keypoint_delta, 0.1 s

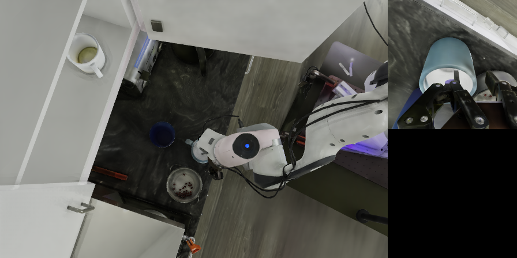R 54 1391 55, -28 96 -5, 19 0 -98, 46. Camera 1462, 1 99 12, 100 -1 0

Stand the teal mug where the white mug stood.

R498503499500500495499500504
